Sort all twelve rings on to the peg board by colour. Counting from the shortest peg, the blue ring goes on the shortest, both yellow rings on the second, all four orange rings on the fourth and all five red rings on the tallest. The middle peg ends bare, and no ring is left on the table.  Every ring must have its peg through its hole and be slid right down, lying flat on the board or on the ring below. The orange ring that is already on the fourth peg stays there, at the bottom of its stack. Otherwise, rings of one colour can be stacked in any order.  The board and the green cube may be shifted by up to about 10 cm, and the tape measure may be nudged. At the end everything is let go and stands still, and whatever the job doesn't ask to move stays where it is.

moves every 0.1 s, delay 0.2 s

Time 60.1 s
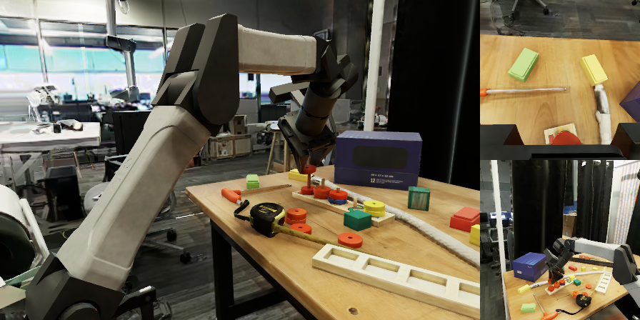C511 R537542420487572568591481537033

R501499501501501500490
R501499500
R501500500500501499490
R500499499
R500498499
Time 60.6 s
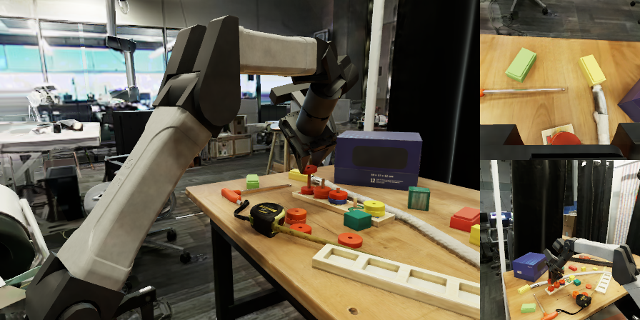C511 R538543421488572568591481537033

R500498500
R499497500
R499496500
R499497499
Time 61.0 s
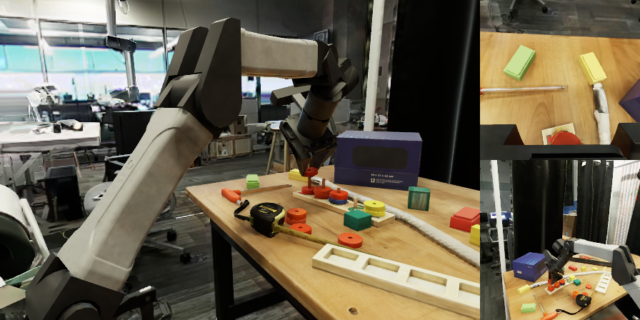C511 R538544421488572568591481537033

R498497499
R498498499
R497498498
R496498498
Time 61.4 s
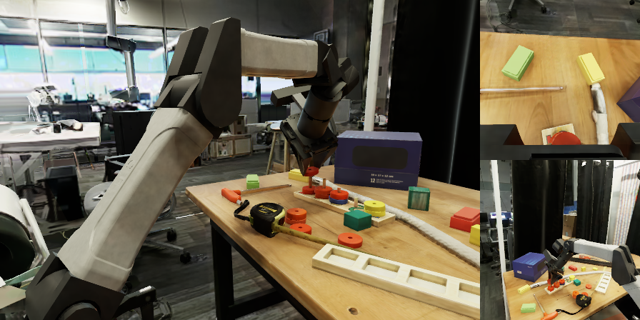C511 R538544421489572568591480536033

R497498498
R497498498
R496497498
R496497498
R496497498
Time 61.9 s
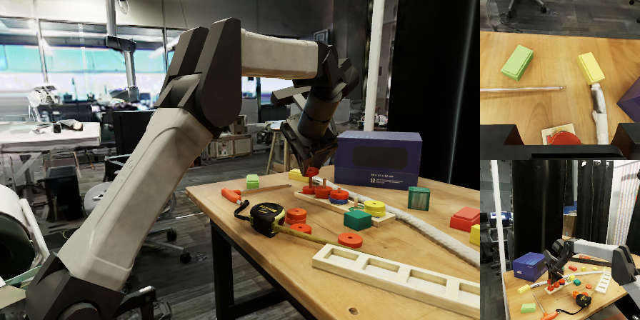C511 R539544421489572568591480536033

R497497498
R497497498
R497497498
R497497498
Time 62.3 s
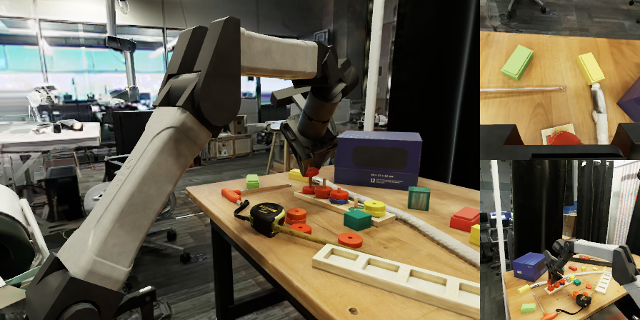C511 R538544421489572569591479536033

R498497499
R499497499
R499497500
R499497500
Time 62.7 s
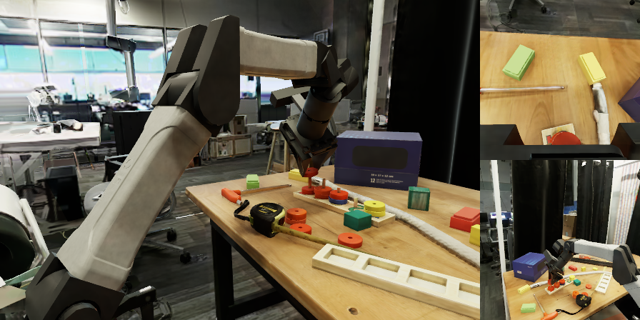C511 R538544421489572568591480536033

R500497500
R500497501
R500497501
R500497501
R501497501
R501497501
R500500501500500500490
R500503501499500501490
R501504501499503503490
R501505501499506505490
R502506502498511508490
R503507502498514510490
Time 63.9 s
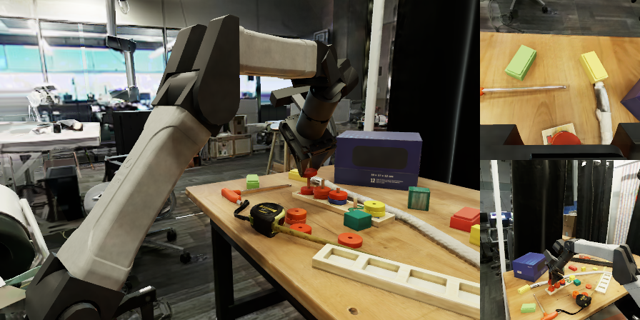C511 R537544420488573568592483535033

R505507503498516510490
R507507504498516509490
R507511504498512507490
R507515505498507505490
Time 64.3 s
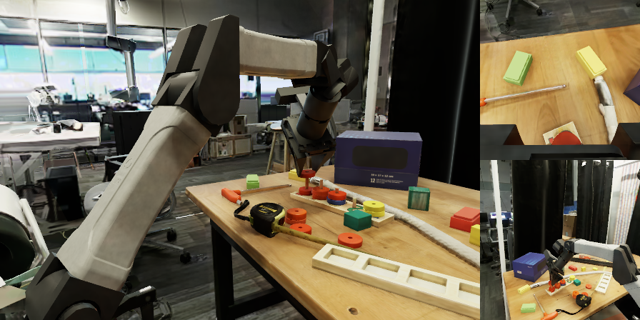C511 R536544419490573568597494522033

R508516506499504502490
R508518506499502501490
R508521506
R507525505497501502490
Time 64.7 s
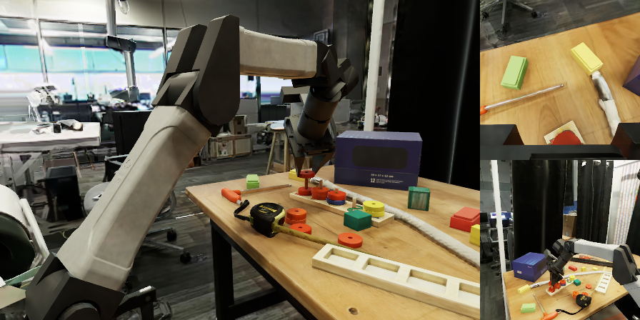C511 R536544420491573568599497516033

R506526504497500502490
R506527503497500502490
R506524503497500502490
R506521503
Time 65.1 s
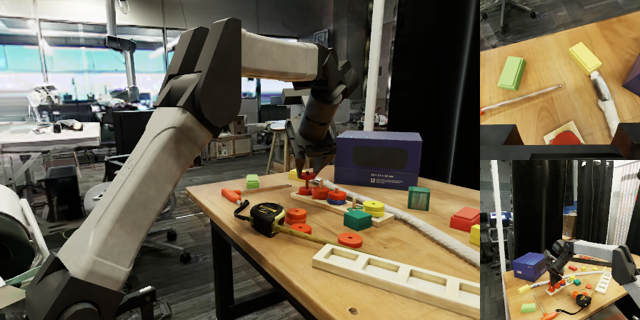C511 R537546420491573567599499515033

R506520503
R506518503
R506515504
R506514504
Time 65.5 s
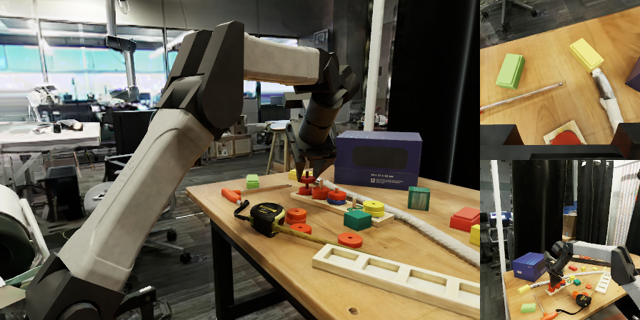C511 R536548420490574567599500515033

R506512503
R505506503
R504499502
R503499501
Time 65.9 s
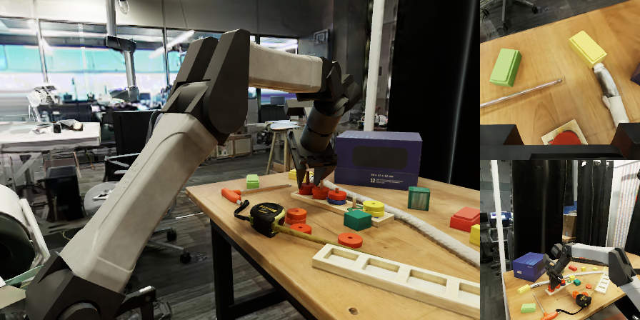C511 R537552420489575565599502515033

R502499501
R502499501
R502499501
hold
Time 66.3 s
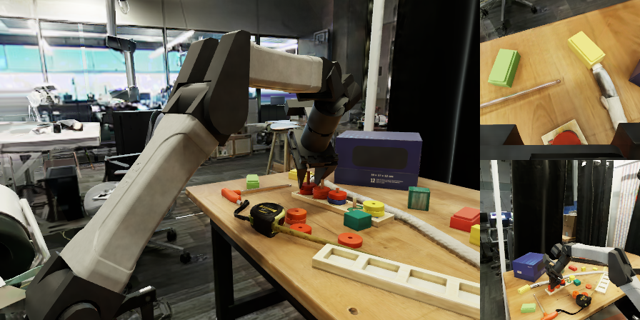C511 R538552421489575565599501515033

hold
hold
hold
R500500500500500500518
R500500500500500500518
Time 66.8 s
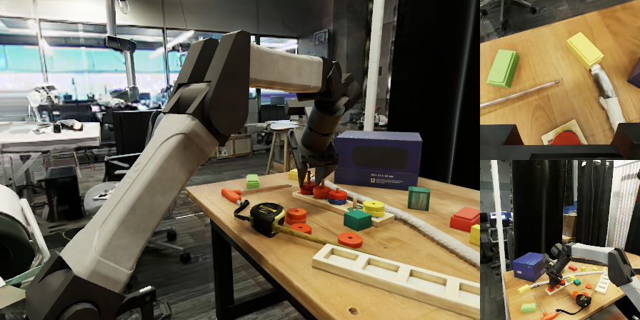C511 R538551421490575566599501515033

R500500500500500500514
hold
hold
hold
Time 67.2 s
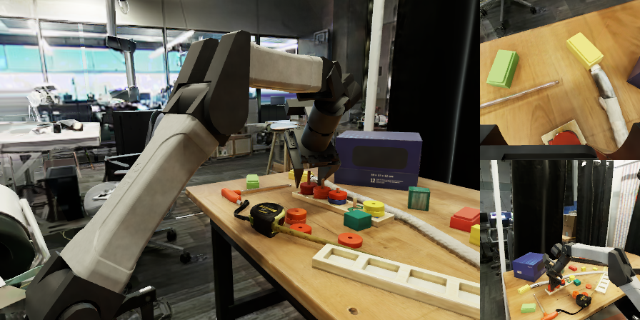C511 R538551421490575566599500515048

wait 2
R500491500501500498500
R500483499503500497500
R499468499505500495500
R497454497507500493500
R496449496507500492500
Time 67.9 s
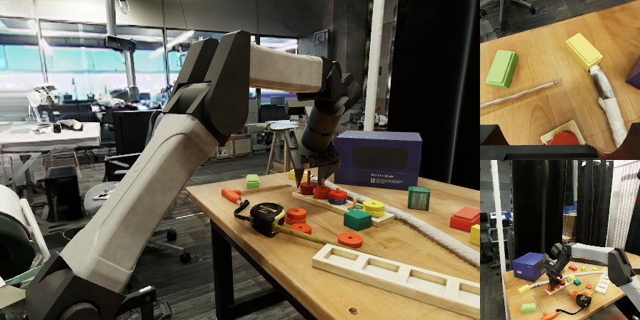C511 R538551421490574566599500515048

R495446496508500492500
R495444495508500492500
R496445494508499492500
R499438488509498490500
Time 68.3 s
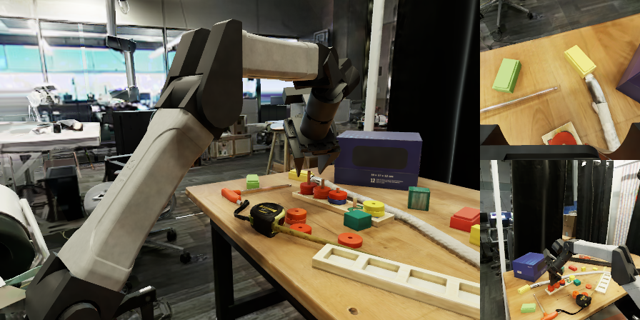C511 R538542421494572570599494515048

R501428480511496488500
R507437471510493488500
R517451462508491490500
R517468466506492493500
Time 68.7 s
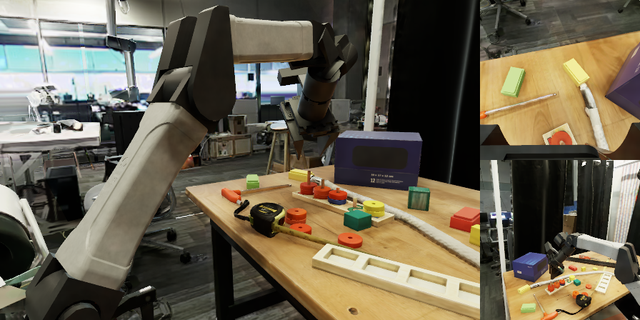C511 R539530418497568573597486517048

R516493475503492497500
R512518483500491502500
R510530487498492505500
R507536491498493507500
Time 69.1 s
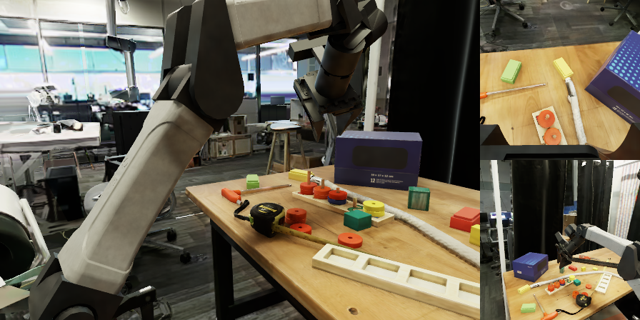C511 R546524408497566575596480522048

R506530491499495506500
R504521493500497505500
R500517494499497506500
R499517494499498506500
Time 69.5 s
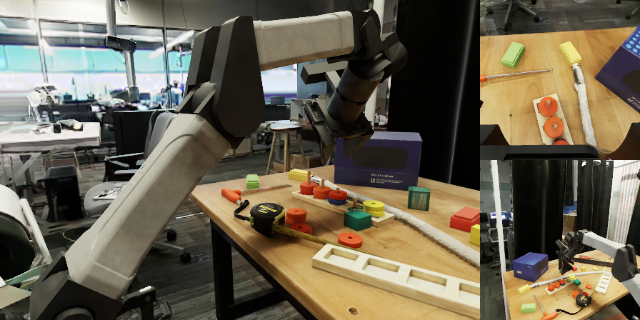C511 R549535406489568572595487527048

R500516496499498505500
R500512496500499504500
R500510496500500504500
R499509495500500504500
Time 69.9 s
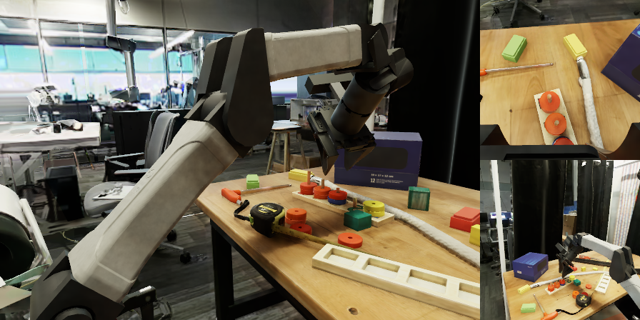C511 R549540405485569570595491529048

R499512495499500505500
R499514495499500505500
R499514495499500505500
R499508495500500504500
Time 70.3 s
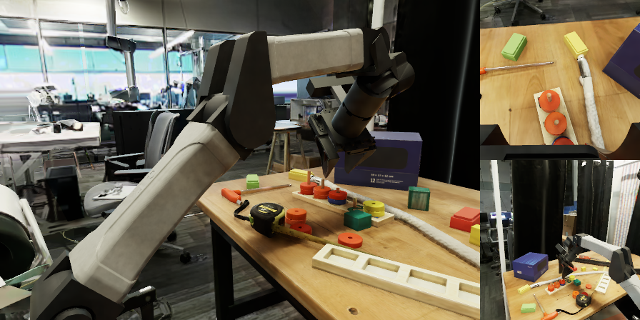C511 R549542405484569570595493529048

R498505495500500504500
R498505495500500504500
R498505495500500503500
R499502495
